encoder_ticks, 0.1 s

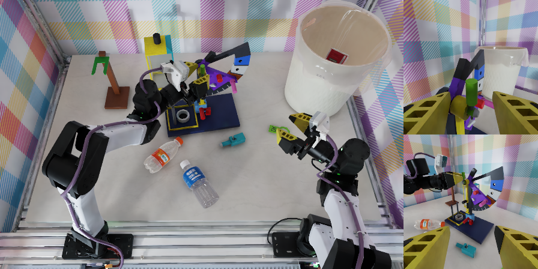R joints -17 50 15 40 -64 5, 268 -232 243, 69 72 3, 72 -69 -1, 54. L joints -28 105 58 56 23 -4, 435 0 270, 62 -77 14, -78 -63 1, 50. Camera -166 -6 948, 50 1 -87, -1 -100 -1
1852,2613,2214,2504,1319,2110,54,1725,3244,2711,2685,2311,2007,50

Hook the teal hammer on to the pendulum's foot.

1863,2669,2276,2353,1278,1943,49,1740,3202,2645,2716,2326,2004,51
